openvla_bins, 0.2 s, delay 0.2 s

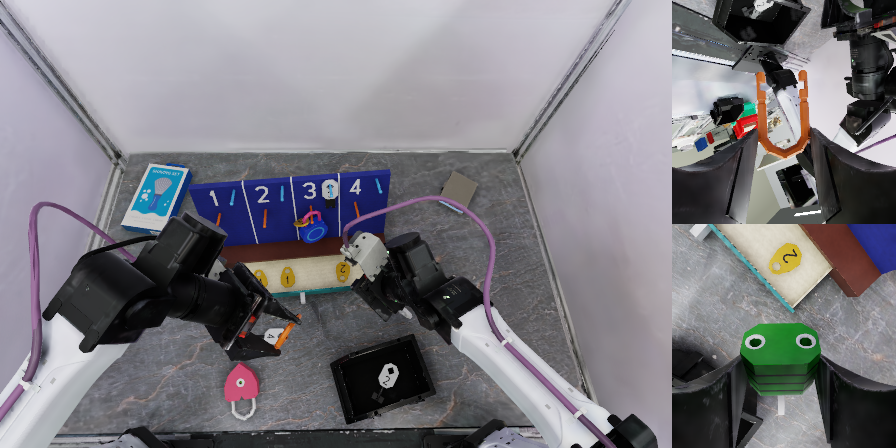R 89 130 775, -43 -2 90, 61 -74 28, 58. L -79 154 548, 59 36 73, 54 -84 -2, 46. Camera 877, 1 -47 -88

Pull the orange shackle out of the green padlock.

136 133 146 104 149 127 49 133 126 129 128 128 127 0
